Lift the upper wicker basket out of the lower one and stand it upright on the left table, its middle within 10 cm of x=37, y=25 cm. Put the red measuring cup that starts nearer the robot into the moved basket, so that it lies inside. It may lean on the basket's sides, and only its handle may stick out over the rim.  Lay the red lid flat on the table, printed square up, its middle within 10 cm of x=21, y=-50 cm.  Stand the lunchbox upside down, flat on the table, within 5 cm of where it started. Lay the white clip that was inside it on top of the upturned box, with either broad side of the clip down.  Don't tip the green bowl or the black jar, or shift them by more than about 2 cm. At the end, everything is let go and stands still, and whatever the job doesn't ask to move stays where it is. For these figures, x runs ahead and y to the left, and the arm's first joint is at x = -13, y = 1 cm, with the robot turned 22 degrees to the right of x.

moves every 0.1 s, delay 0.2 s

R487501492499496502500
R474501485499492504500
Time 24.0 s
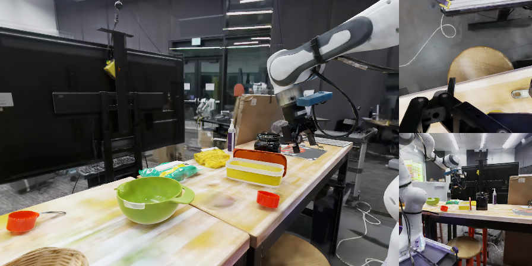C512 R593555429531593482417518448089e624471336

R462502477498489505500
R469501480499491505500
R469500479499490505500
R468500477499489507500
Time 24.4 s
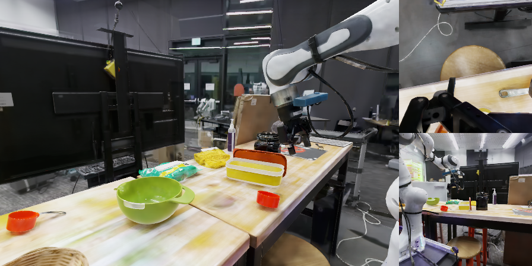C512 R586555426530594483420515443089e624471336

R463500474498487508500
R472500480499490506500
R470500480499490506500
R467501479499489507500
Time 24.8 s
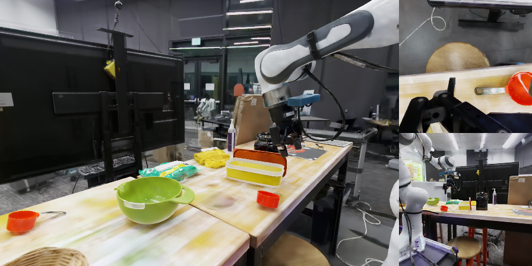C512 R576556420528594483425511434089e625471335

R461501476499487508500
R470501481500490507500
R469501481500490507500
R467502480499489508500
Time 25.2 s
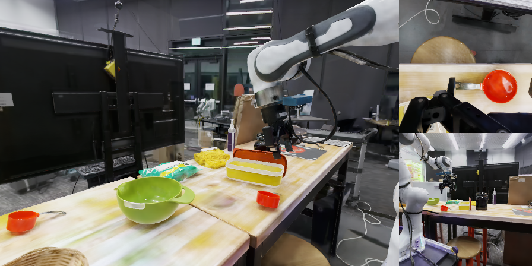C512 R566556413526595483432506427089e625471335

R461502477499487509500
R469502483500490508500
R468502482500490507491
R465502481499489508491
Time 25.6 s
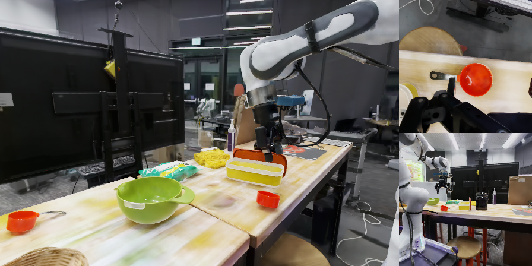C512 R557556407523596484439501420089e626471335

R460503478498488508493
R468503484499490507500
R466503484499490507494
R462503483498489507494
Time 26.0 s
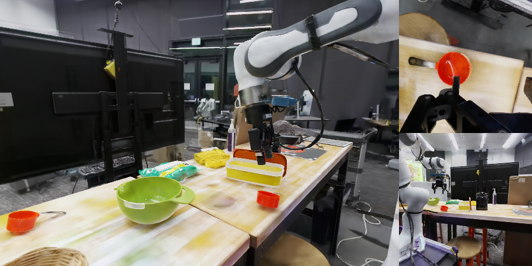C512 R548556401519597485448497415080e626471335

R456502479497487508500
R465501485498490506500
R462500485498490506495
R459500484498489507495
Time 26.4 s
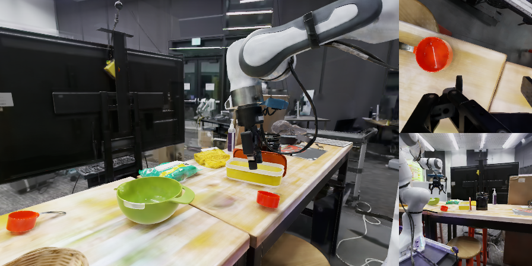C512 R537558393516598485458493409074e624471336

R453500481497487508500
R462500486498490506500
R461500485498490506495
R458499483498489507495
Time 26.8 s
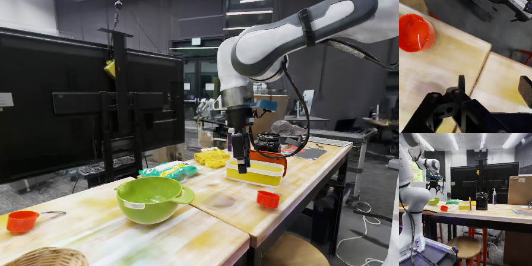C512 R529558388513598485467490406068e622471338

R453499480497488508500
R462499484498490506500
R461499484497490506494
R458500483497489507494
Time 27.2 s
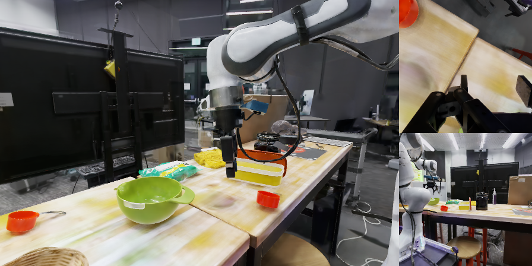C512 R518558382509598484478487403063e618470341

R452500479497487508500
R461500484498490506500
R460500483497490506495
R457499482497489507495
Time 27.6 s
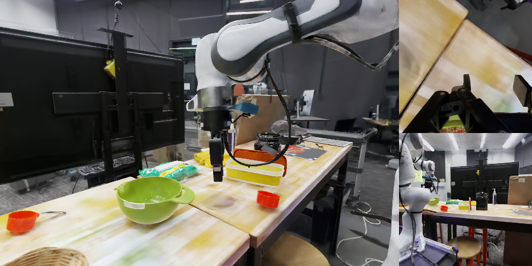C512 R510559377507598483488484402057e615470343

R452499479496487508500
R461499484497490506500
R459499482497490506494
R456499481497489507494
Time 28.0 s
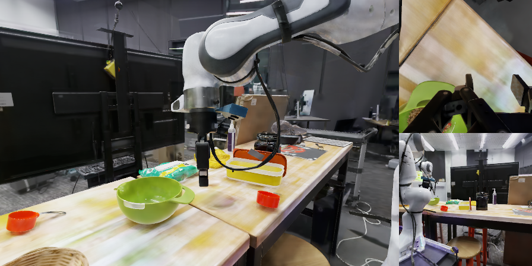C512 R499559370504598482500482402052e609470346

R451499477497487508500
R461499482497490506500
R459500482497490506495
R456499481496489507495
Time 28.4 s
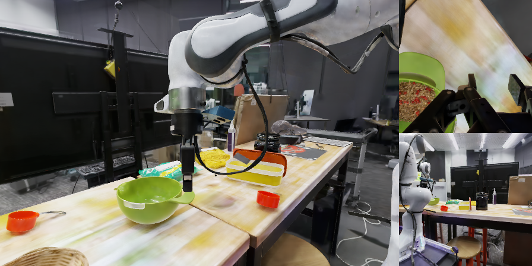C512 R489560364501598480511480403046e603471348

R451499478496487508500
R460499482496490507500
R459499481496490507495
R456499480496489507495
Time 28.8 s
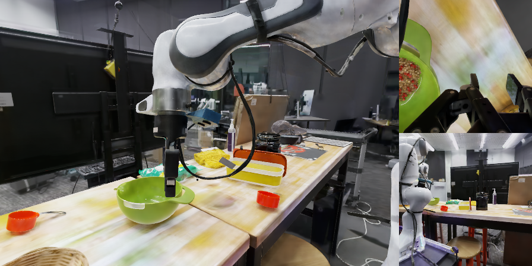C512 R481560359499598479520479404041e597472350

R451498476496488508500
R459499481497490506500
R458499480497490506500
R455500480497489507500
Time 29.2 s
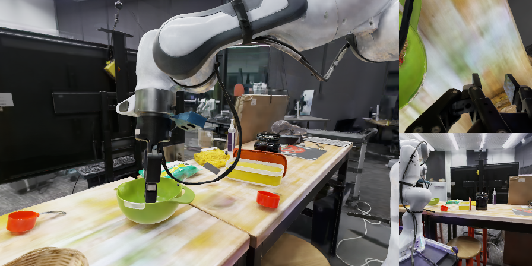C512 R471560353497597476531478407036e591474353

R450499478497487508500
R460499484498490507500
R458500484498489507500
R456500483499488507500
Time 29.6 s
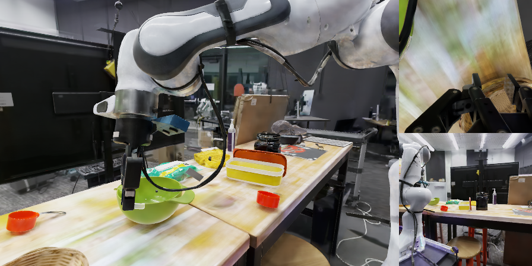C512 R461561346495596472541477412036e583477355

R451500480499487508500
R459500485499490506500
R457501484499490506500
R455500483498489507500
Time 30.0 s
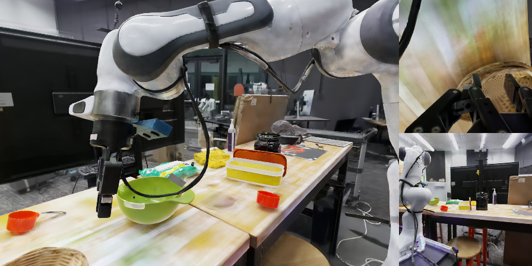C512 R452561340493595470551477417036e576481357

R453500481498487507500
R460499484498489506500
R464500486499490505500
R469499489499491504500
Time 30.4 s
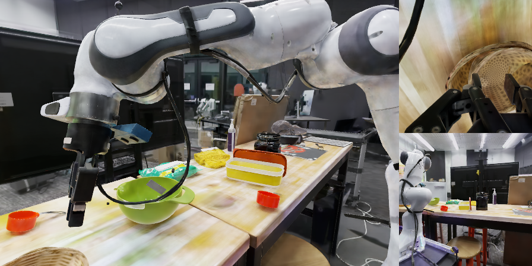C512 R441562334491594467560479423036e568487358

R473498490499492504500
R476497491499493503500
R480498493499493502500
R483498495500494502500
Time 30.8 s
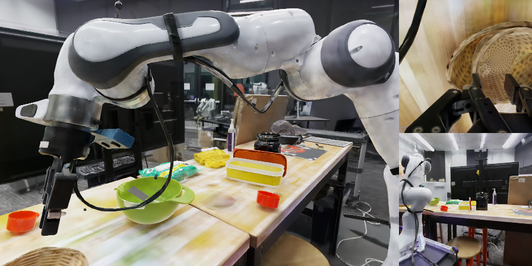C512 R434562330489593465565480427036e561492358

R485498496500495502500
R486498496500495502500
R487498496500495502500
R488498496500495502500
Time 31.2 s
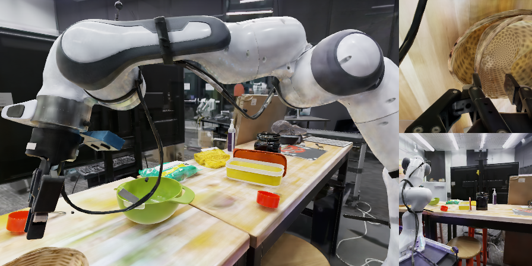C512 R429562328489593464568481430036e557496358

R491498497500496501500
R493498499500496501500
R495498500501497500500
R496497501
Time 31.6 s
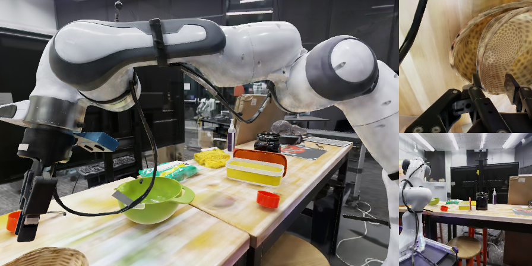C512 R427562326489592463570481431036e555498358

R497497501
R497498500
R498498500
hold
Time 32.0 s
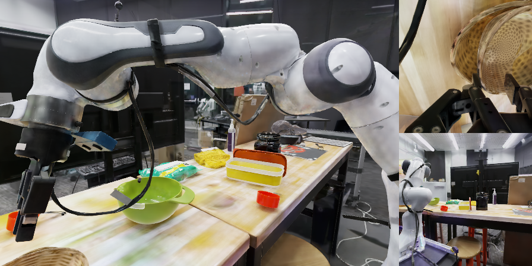C512 R427562326490592463571481432036e554499358

hold
hold
hold
hold
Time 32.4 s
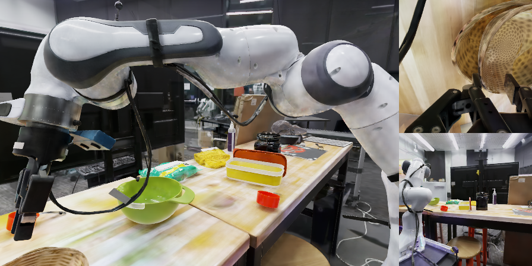C512 R426562326490593464572482433036e553500358

hold
R500502503
R498504507
R497511505
R496517503
R496524498
R494527495
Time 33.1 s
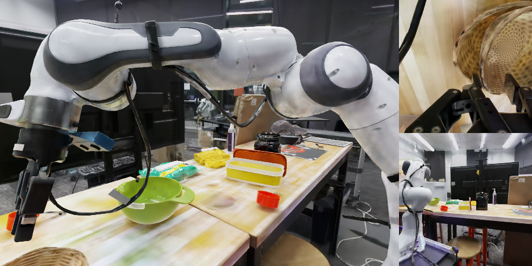C512 R426564327491593464572481433036e552501358

R494524494
R494521493
R495518494500501503500
R496516495500501503500
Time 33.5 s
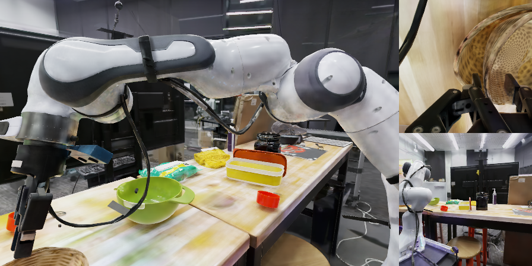C512 R425570325492593463572480434036e551503358

R497514496501501503500
R497513497
R498510497
R498509498
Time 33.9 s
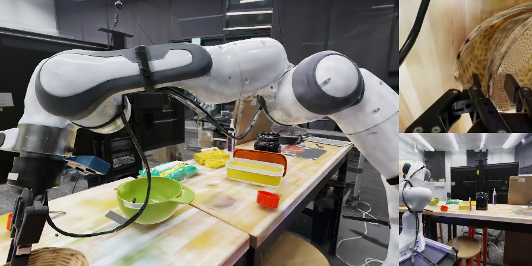C512 R424574324492592463573480434036e550505358

R498509498
R497509499
R497508499
R498507500
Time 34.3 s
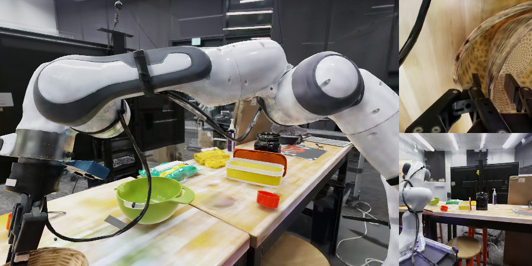C512 R424576323492593463573480434036e549505357

R498505500
R498504500
R498504500
R498504501500502502464
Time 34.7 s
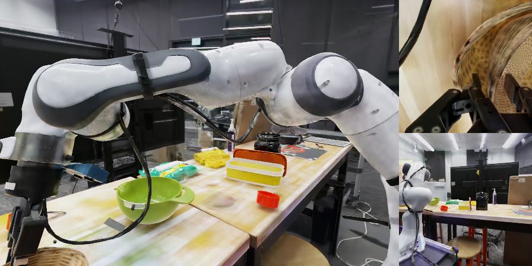C512 R424577322492593463573480434036e549505357

R500503501500501501464
R501501501500501501468
R502499502500501500477
R503498502500500500486
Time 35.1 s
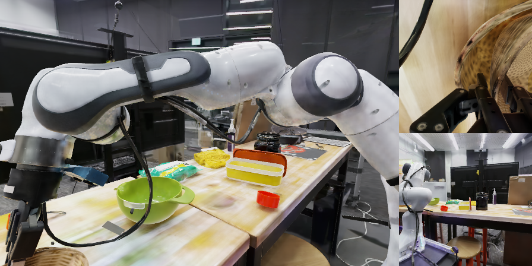C512 R423579322490592463572481434014e549505357

R503497502500500500495
R503499502
R502499501
R501498500
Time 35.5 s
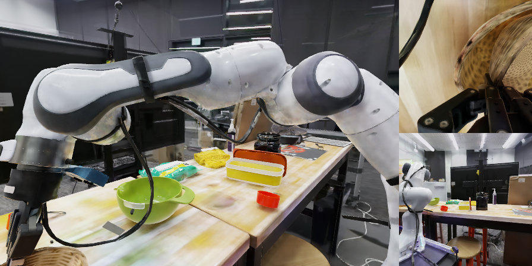C512 R423579322490592463572482433004e550505357

hold
hold
hold
hold
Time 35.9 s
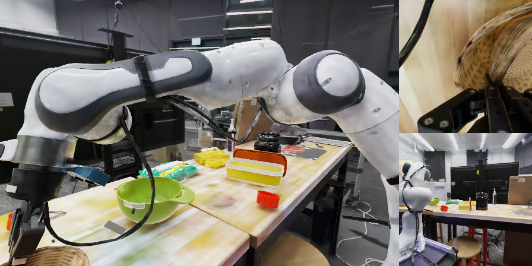C512 R424578323490593464572482433004e550504357

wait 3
R505479502
R510458504500499500496
R518449507500493500496
R525448508500486499496
R529456509500480498496
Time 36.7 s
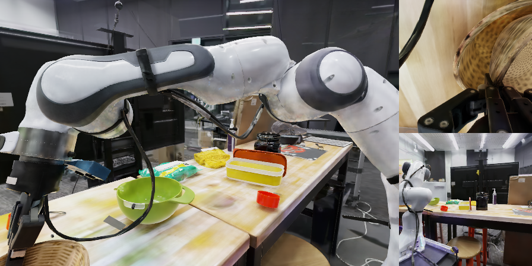C512 R425571323488592463573483434004e552502357

R528466508500476498496
R528476509499474498496
R527483509499474498496
R528489512499474498496
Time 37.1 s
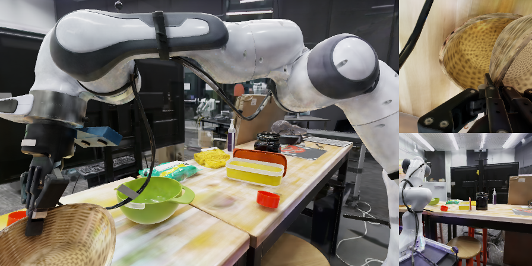C512 R433559326496593463584484449004e556498358

R530493514500473499496
R532496515500473499496
R533498517501473499496
R535505517502473499496
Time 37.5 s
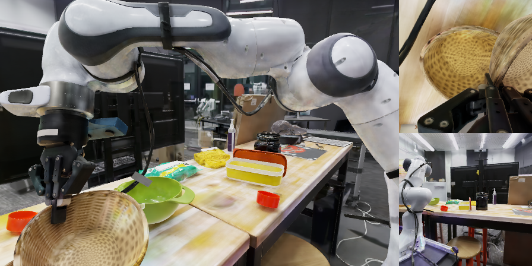C512 R441556328506592462595482474004e556497360

R536511517502473499496
R538521517502473499496
R539527518502473499496
R536532517503476499496
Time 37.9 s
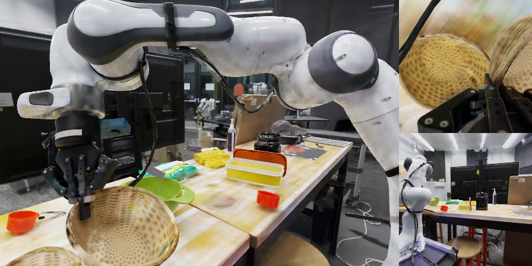C512 R450558332516592464599483500004e558496362

R531532515503480499496
R523526512503485500496
R514522509503491501496
R508519507503495502496
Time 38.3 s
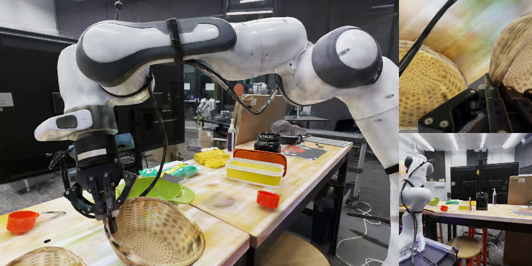C512 R460568336526591469595481523004e561493363

R504516506502497502496
R502514506502498502496
R501511505502498502496
R499507505503499502496
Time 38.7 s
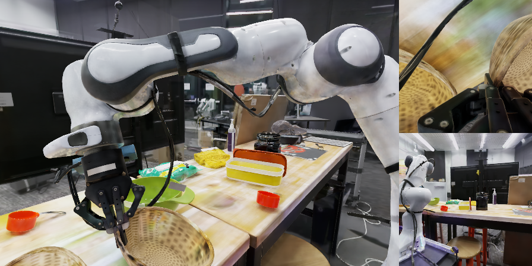C512 R463574337528591470594481528004e562493364

R498505504503499502496
R498505504503499502496
R497506504502499502496
R497507504502499502496
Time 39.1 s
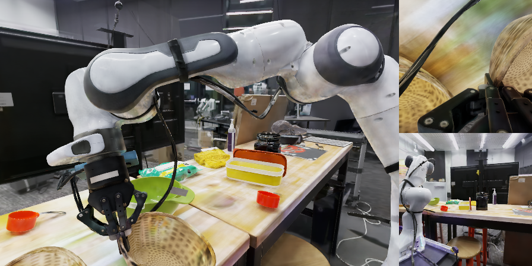C512 R464577337528591470594481529004e562492364

R497505505
R496502504
R496500504502499502496
R496499504502499502496
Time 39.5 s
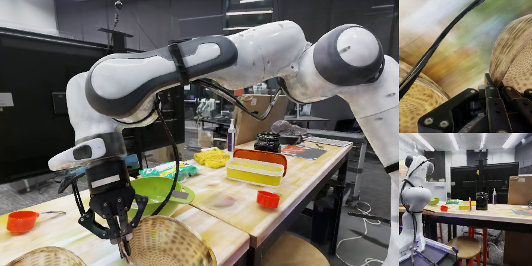C512 R465579337528591470594481529004e562492364

R496499504502499502496
R496499504502499502496
R496499503
R497499502
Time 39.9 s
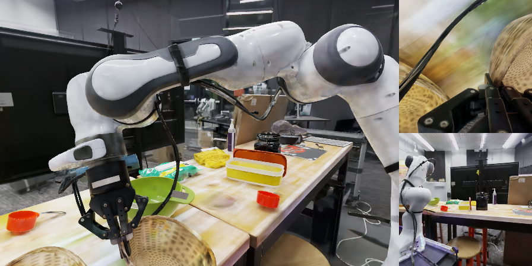C512 R464580337527592471594481529004e562492364

R498499501
hold
hold
hold
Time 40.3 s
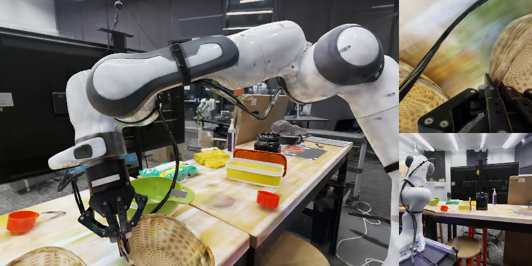C512 R464579338526592472594482530004e563492365

R499500499500501499528
R499500499500501499528
R499500499500501499526
R499500499500501499517
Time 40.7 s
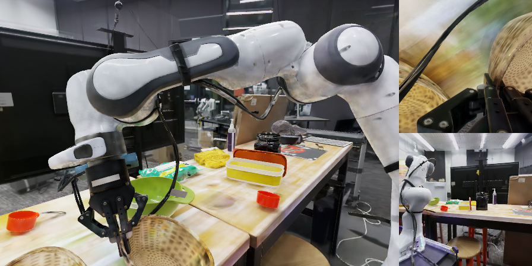C512 R464579338526592472594482530010e563492365

R499500499500501499508
hold
hold
hold
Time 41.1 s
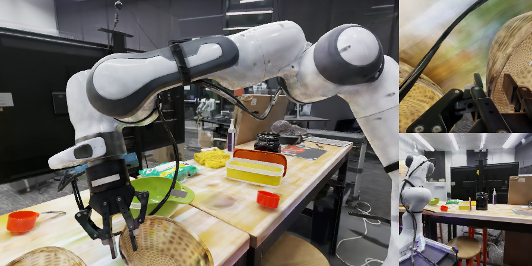C512 R464579338526592472594482530032e563492365

hold
hold
hold
hold
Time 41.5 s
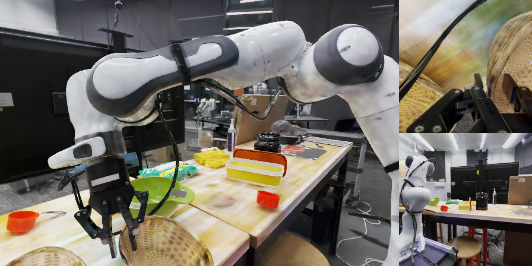C512 R464579338526592472594482529032e562492365

hold
hold
hold
hold
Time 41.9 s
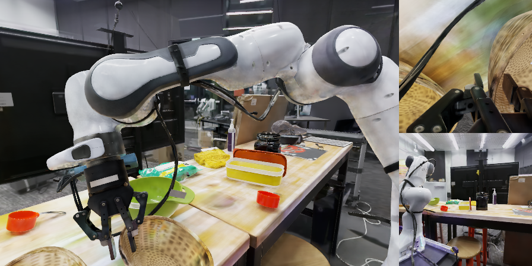C512 R463579338527592472594482529032e562493365

hold
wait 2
R497482505
R493463509
R500454516501503501500
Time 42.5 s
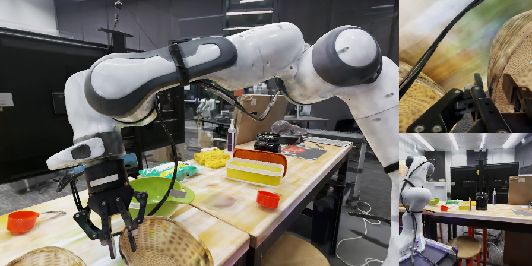C512 R464579338527592472594481529032e562493365

R508453521501506502500
R523467524501510502500
R536478526501513501500
R547487525501514501500
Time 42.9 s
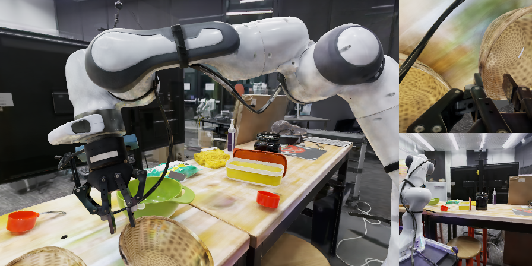C512 R463568342525593472595482526032e564491365

R541495517501511501500
R542499517502512503500
R543502517502514504500
R547503521502516504500
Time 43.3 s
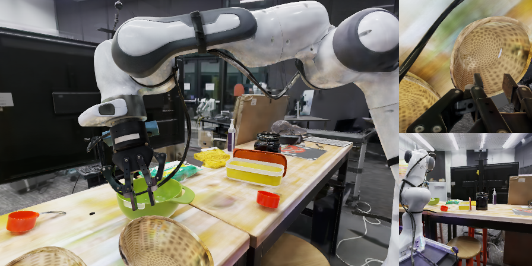C512 R472562350524593470597480516032e573484365

R540502519502513504500
R542502520503514504500
R543503520503514505500
R546504523503515505500
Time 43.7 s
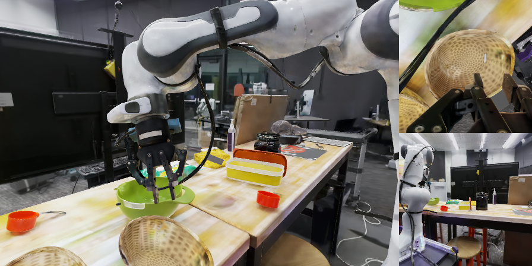C512 R482561356520593469598480504032e584478361

R539504519502512505500
R540504520502513506500
R541504521502513506500
R545505524503514506500
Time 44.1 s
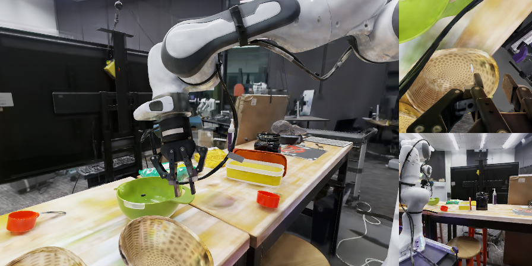C512 R492561362516594469598480491032e594473355

R537504520502511506500
R538504520503511507500
R539504520503512507500
R543505523503513507500
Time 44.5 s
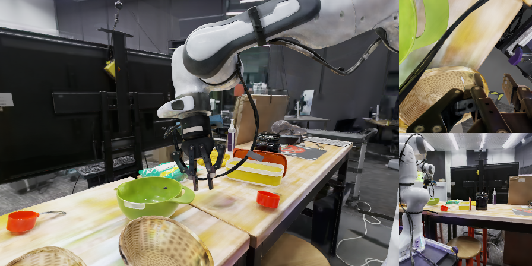C512 R502561369512594469596480478032e603471348

R536505519502511507500
R537505520502511507500
R538505521503512507500
R542505524503514507500
